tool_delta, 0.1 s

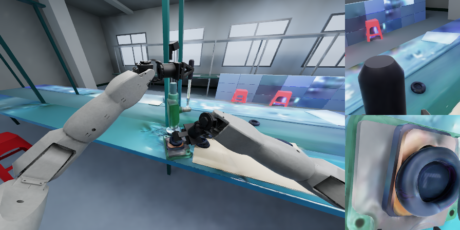R 62 367 392, -38 83 40, -29 -52 80, 34. L 82 33 511, 90 -1 44, 44 6 -90, 35. Base. Camera 506, 0 48 88, 100 0 0

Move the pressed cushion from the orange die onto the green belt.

R499501502499499500501 L501501501499499498517 B500500500
